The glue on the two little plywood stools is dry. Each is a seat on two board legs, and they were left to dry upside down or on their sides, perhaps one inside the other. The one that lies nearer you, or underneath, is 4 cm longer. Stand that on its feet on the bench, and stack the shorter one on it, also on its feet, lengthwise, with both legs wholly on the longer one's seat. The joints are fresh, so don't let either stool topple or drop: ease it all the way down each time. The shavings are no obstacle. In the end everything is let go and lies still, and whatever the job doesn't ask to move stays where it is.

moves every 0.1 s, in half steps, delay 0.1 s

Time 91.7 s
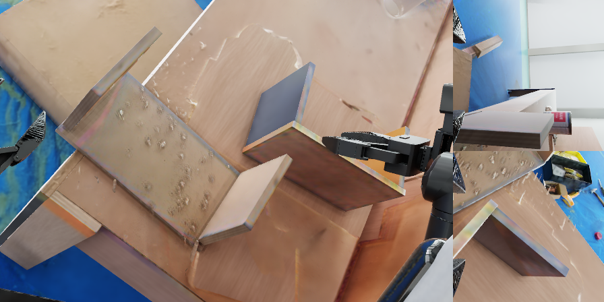C555 R643662338460583540589525538069e649623242 L515689337549510587587505451069e472635214

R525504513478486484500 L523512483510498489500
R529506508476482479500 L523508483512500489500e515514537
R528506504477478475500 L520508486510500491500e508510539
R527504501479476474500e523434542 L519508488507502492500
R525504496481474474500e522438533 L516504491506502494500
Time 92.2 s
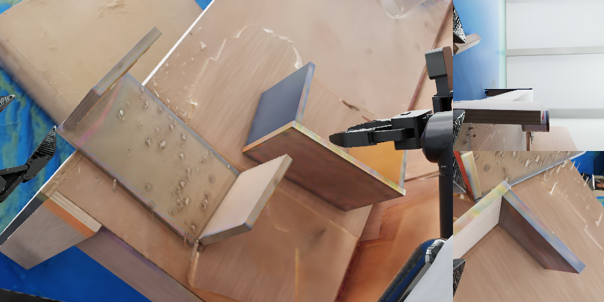C555 R649664340470594516586519547069e655609255 L519691333549497587587503452069e477639220

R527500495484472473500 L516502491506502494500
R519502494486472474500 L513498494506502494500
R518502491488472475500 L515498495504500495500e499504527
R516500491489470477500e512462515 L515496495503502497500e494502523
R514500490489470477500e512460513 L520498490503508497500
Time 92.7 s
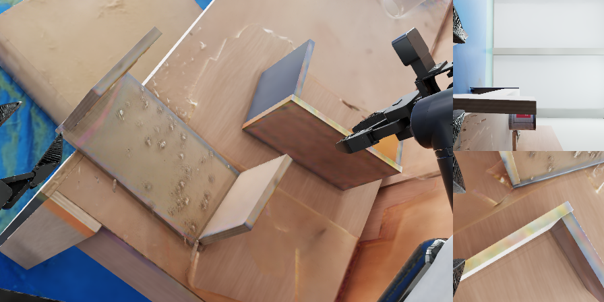C555 R653665338490599498574509566069e658599262 L523690331549490587587501451069e481641226

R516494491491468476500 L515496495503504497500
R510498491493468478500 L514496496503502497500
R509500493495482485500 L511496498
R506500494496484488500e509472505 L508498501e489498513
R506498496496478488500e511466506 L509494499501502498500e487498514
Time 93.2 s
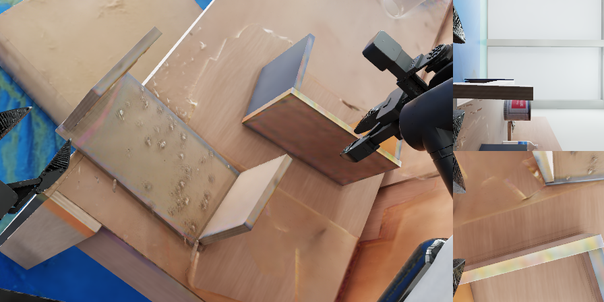C555 R656665336507599491558503581069e660593263 L526690329551487585586500449069e482641229

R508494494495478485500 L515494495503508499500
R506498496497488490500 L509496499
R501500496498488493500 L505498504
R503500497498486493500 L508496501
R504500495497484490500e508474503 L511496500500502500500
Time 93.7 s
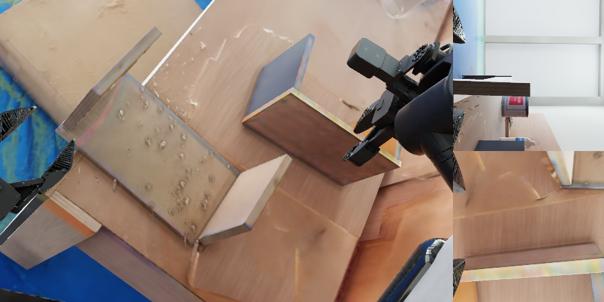C555 R656665335517598490546501589069e661588264 L527689329553486584585500447069e481641231

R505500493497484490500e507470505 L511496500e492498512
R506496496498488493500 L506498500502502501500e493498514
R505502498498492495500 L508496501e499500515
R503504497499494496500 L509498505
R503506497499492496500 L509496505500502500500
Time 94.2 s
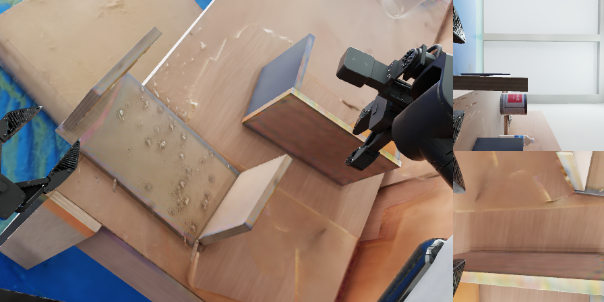C555 R657665334524597490536500593069e662585264 L529688329554485583584501446069e480641233

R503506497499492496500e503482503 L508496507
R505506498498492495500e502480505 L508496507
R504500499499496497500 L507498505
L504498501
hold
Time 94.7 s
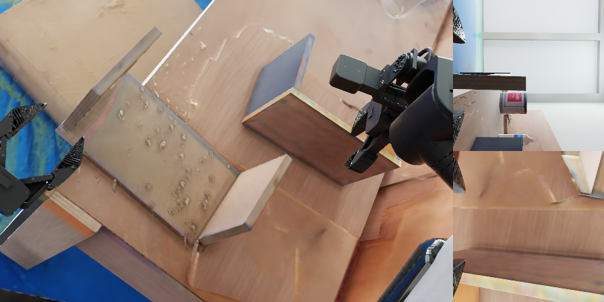C555 R658666333527596491532500595069e663583265 L530687331554485583584501445069e479641233

hold
hold
R502502507500500500486 L507498505500502500477
R501502515500500500486 L510498508501502498477
R499500521501500503489 L511496512503500499482
R499500521 L510498514500498500493
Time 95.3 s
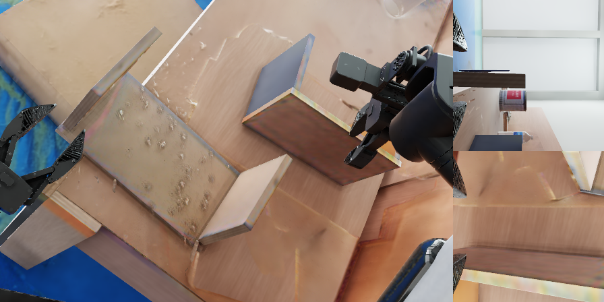C555 R658667335527596491531500595057e662583266 L532687331555485582583501444050e480641234

R502500520 L511498512
R500502519 L506496508
R500502519 L504500508
R502502520501502503500e486490516 L505498510e499500516
R501500522e486488516 L507498509e498500518
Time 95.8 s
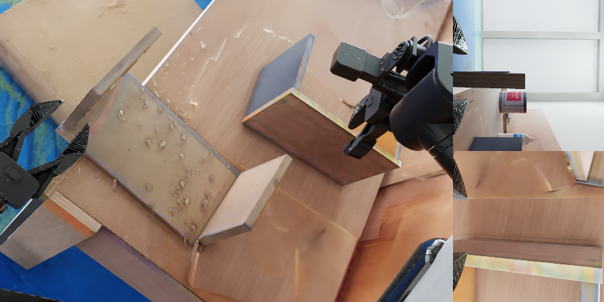C555 R658667340525596491532500595055e659583268 L534687334555485582583501445047e481641235

R505496523 L506498508
R502504520 L504498508
R503508516499502502500 L503498510
R503512516 L503498510
R503512516 L505498510
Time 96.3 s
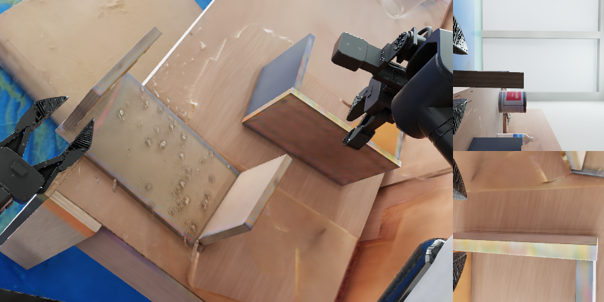C555 R659668345524597491533501594055e655582272 L535687336555485582583501445047e481641238

R501510515 L506498508
R502512511501500503500 L507498509
R503516510 L507498509
R504518508 L509498510
R501518509 L509498510e500498519
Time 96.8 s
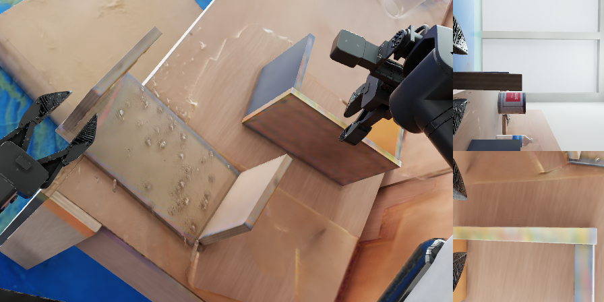C555 R660671348523597492533500594055e652584274 L536686338555485582583501445047e481641239

R502516507 L507498509e500498519
R503518503 L507498509
R503518499 L505498510
R503518499 L506498513
R503516499 L507498511
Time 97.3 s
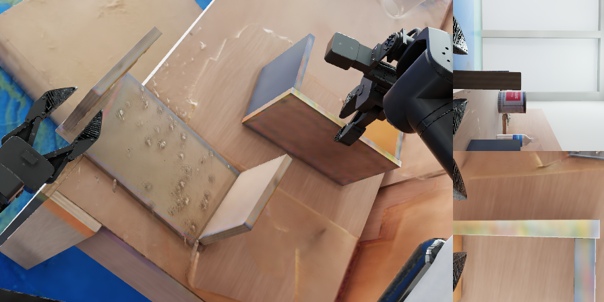C555 R661676349523597492533500594055e650586275 L538686340555485582583501444047e481641242

R501514498 L505498510
R501512498 L504498508
R500510500 L504498508
R500510500 L504498506e504498514
R500510500 L504498506
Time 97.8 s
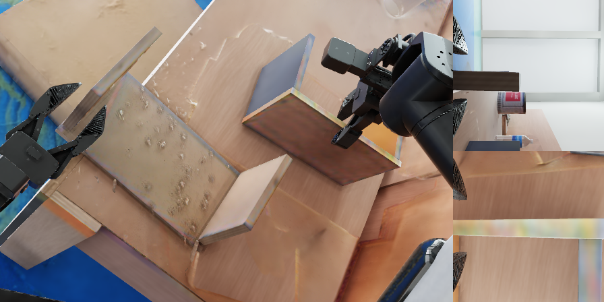C555 R662679349523597492533500594055e649588275 L539685342555485582583501445047e482641243

R501510498 L504500506
R500508500 L502500507
R500508500 L502498507
R500510500 L504498508
R501510498 L504498508
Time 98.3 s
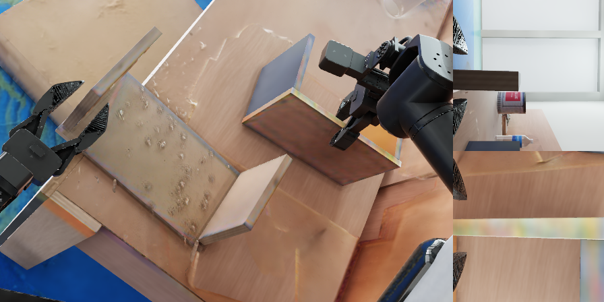C555 R662681348523597492533500594055e649589275 L540685343555485582583501444047e482640245

R498510499 L504498508
R500510500 L502500507
R500510500 L504498508
R501508498 L504498506
R498504499 L503498503e502498513
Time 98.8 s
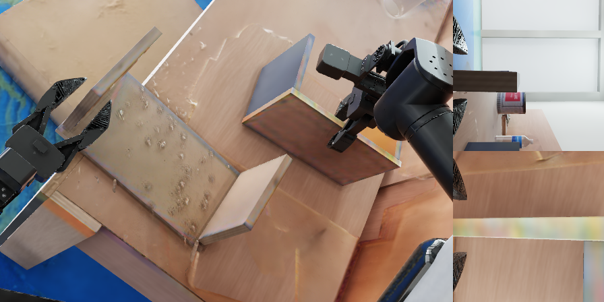C555 R663683348523597492533500594055e648590275 L541685345555485582583501445047e483640246

Le502498513
hold
hold
L495500502
L495500502
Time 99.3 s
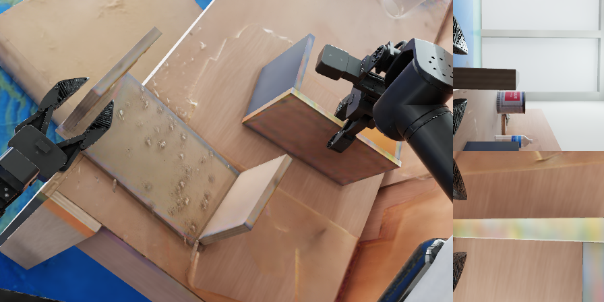C555 R662683348523597492533500594055e648590275 L541685345555485582583501444047e482640247

hold
hold
hold
hold
R500500500500502500460
R500500500500502500460
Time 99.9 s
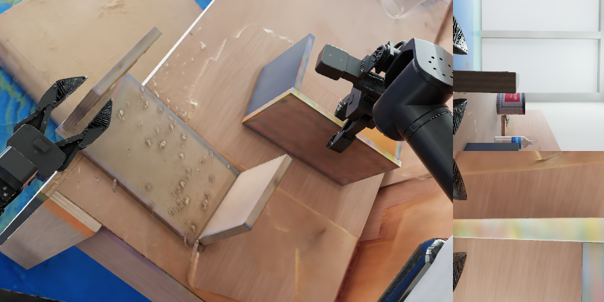C555 R662683348523597492533500594051e648590275 L541685345555485582583501445047e482640247

R500500500500500500460
R502500501500500500472
R501500498500500500484
R501500498500500500486
R501500498500500500486
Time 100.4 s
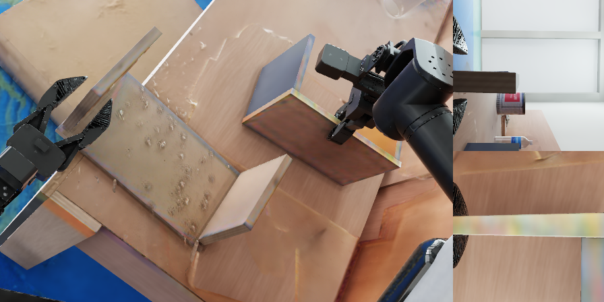C555 R662683348523597492533500594014e648590275 L541685345555485582583501445047e482640247

R500500500500500500486
R500494500
R500488500
R499474504
R499460510
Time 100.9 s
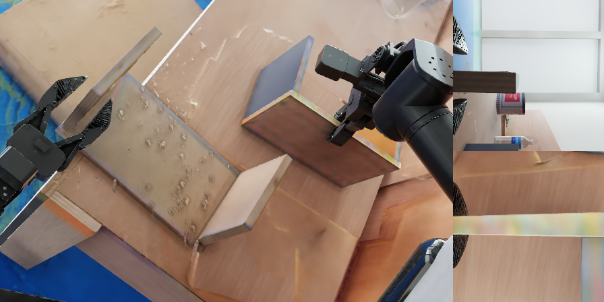C555 R662683347522597490533502594014e648589275 L541685345555485582583501445047e482640247

R493440519507502498490
R490426524508502496490
R481412531510500497490
R475402536512500496490
R472398537512500496490
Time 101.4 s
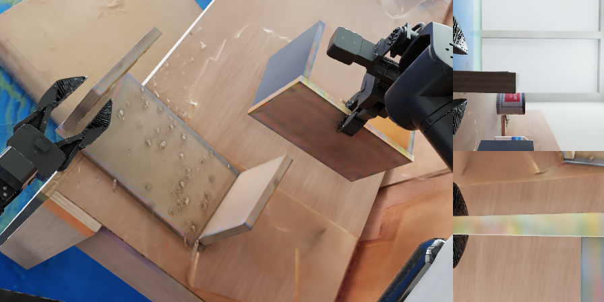C555 R658669349523597492535500594014e651583275 L541685345555485582583501445047e482640247

R470398536512500496490
R470398538515502495490
R467398539515502495490
R465398539515500495490
R465398539515500495490
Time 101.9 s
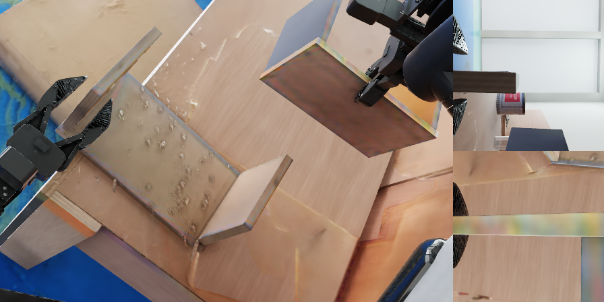C555 R649648354525597498537492592014e650574277 L541685345555485582583501445047e482640247

R467398539517502493490
R467398539520504492490
R471408534517502493490
R477416530517502493490e480442508
R485434524515502493490e483446505
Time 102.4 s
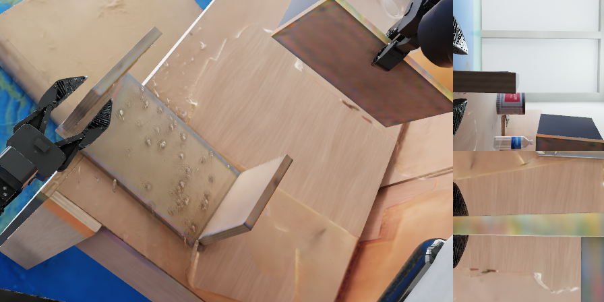C555 R641628360529595507540481590014e646564280 L541685345555485582583501445047e482640247

R492442523513500492490
R499464516510500495490
R500478511507500498490
R502484511
R504482512
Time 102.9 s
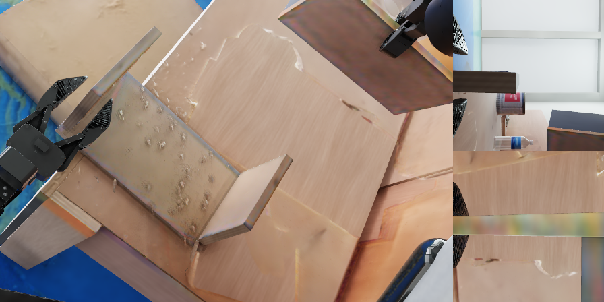C555 R638621362531594511540476589014e644558281 L541685345555485582583501445047e482640247

R504482512
R504484512
R503486510
R502492505
R501496503
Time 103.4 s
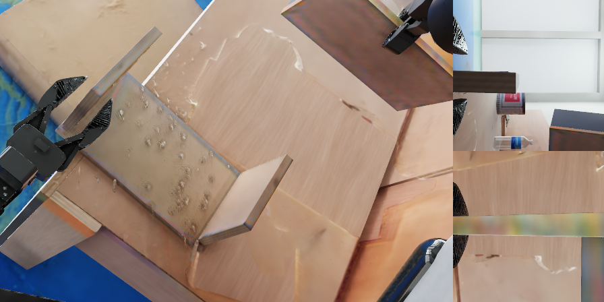C555 R639620363532594513539474588014e644558281 L541685345555485582583501445047e482640247

hold
hold
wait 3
L503500499500500500460
L505500498500500500460
L505500498500500500462
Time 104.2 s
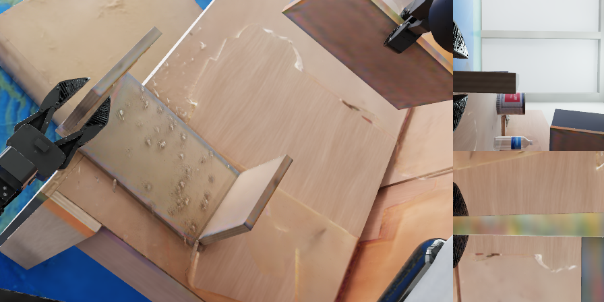C555 R639619364532594514539474588014e644558281 L541685345555485582583501445028e482640247

L500500500500498500481
L500500500500498500482
L500500500500500500482
hold
hold
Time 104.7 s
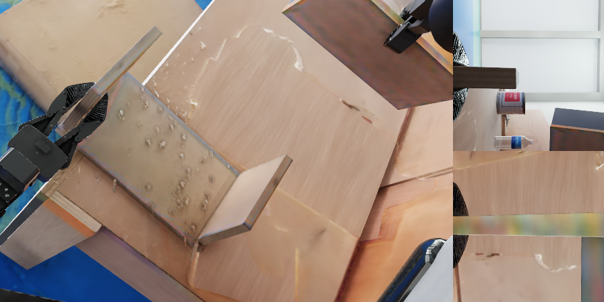C555 R639619364532594514539474588014e644558281 L542685345555485582583501445019e482640247

L502500501
L502498501
L503494503497500501490
L505490504495500502490e455492491
L507484505494500504490
L509482505494500506490
L511478506494502506490
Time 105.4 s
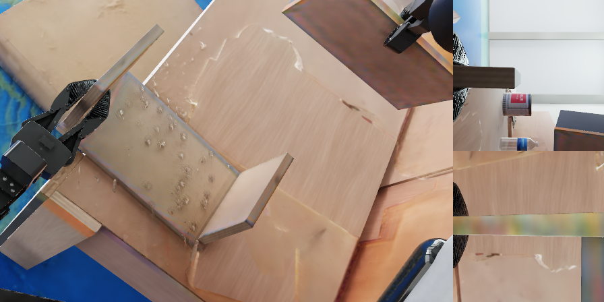C555 R639619364532594514539474588014e644558281 L542684346554490583584501446019e474638245

L511476506494502506490
L512472508491502507490
L515470512491500507490
L517468512490500509490
L518466515488502509490
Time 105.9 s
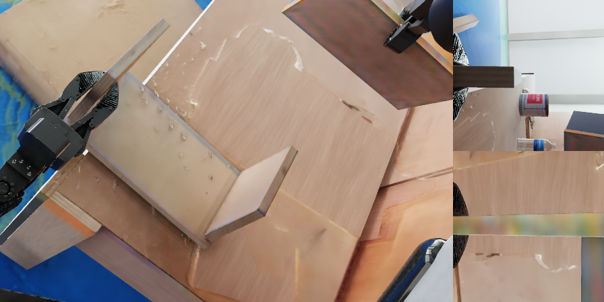C555 R639619364532594514539474588014e644558281 L544680349554503584584503446019e462633245

L517466517487502508490
L519466519488502509490
L520466522488500509490
L522466522487500508490
L523466525486500510490
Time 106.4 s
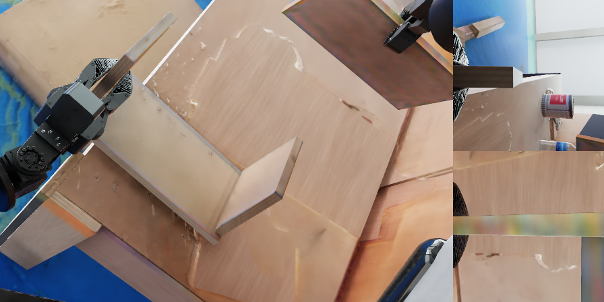C555 R639619364532594514539474588014e644558281 L548676353553520582584503445019e454628249

L522466527486502510490
L522468529487502508490
L522468529487500508490e512498532
L524470529486500510490e519500536
L525470532486500510490
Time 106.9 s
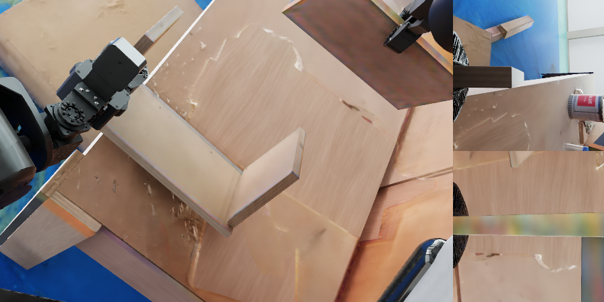C555 R639619364532594514539474588014e644558281 L552673359550539578583503445019e454625258

L526470535486500510490
L527472537486500510490
L529474540483500511490
L529476540483500511490
L529478540483498513490
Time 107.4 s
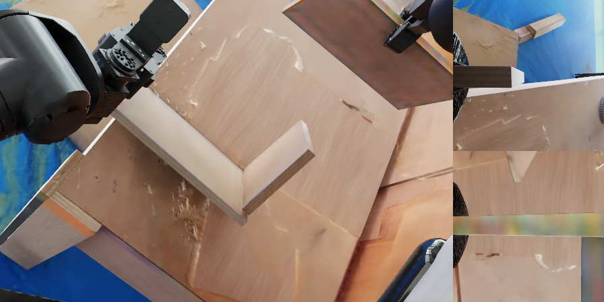C555 R639619364532594514539474588014e644558281 L557671366544557569583503445019e463624270

L527482537481496512490
L520484528481492512490
L512486519481488512490
L504488512482486511490
L500492506482484509490
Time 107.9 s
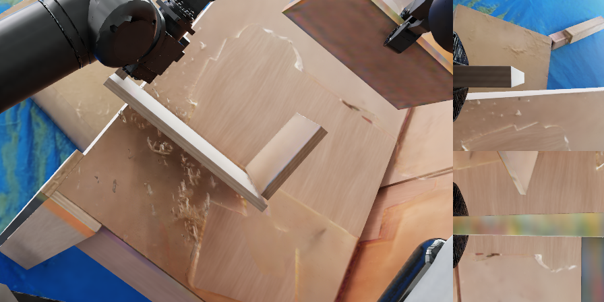C555 R639619364532594514539474588014e644558281 L560670371531575559586504450019e479621284

L494494500482482509490
L492496497483482507490
L489498496483480507490
L486500493481478506490
L486502493481480506490e516480520
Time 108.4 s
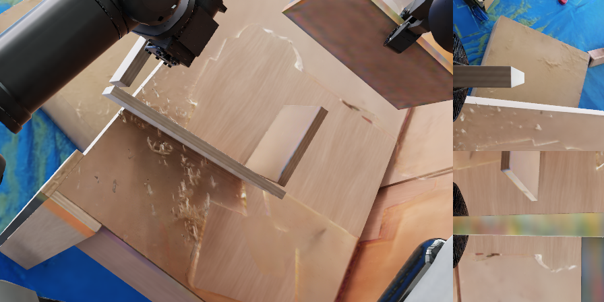C555 R639619364532594514539474588014e644558281 L557672368516587548593503463019e492620287

L484504492482480504490e505476523
L481508493483482507490
L481512493482482504490
L481516493480482504490
L480518495478482501490e499468527
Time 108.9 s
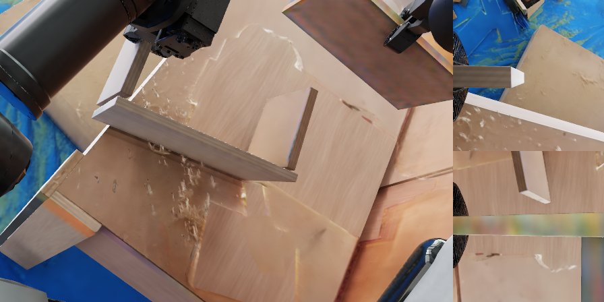C555 R639619364532594514539474588014e644558281 L553675364505595532598502478019e496616291

L489510502487490502490e487468525
L487510506490494503490
L490514505489494502490
L490516503487494502490
L494514500489496500490e505464523
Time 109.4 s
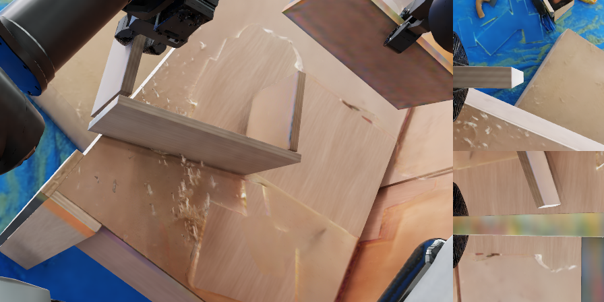C555 R639619364532594514539474588014e644558281 L550679364502598520599501487019e498610296

L496514499489498500490e504460525
L495514502490500503490
L495512502490500503490
L497510501493500502490
L497508501
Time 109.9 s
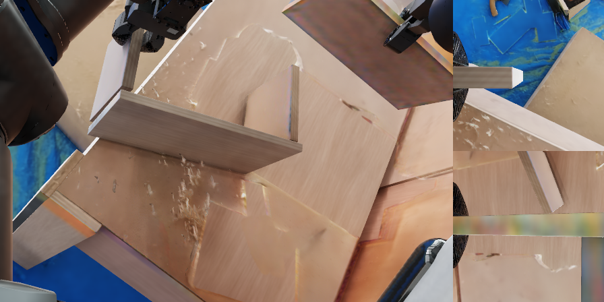C555 R639619364532594514539474588014e644558281 L550681365502599512599499490019e501602301

L498506499
L498506499497502501490
L499506497e504484508
L497504497
L497502497
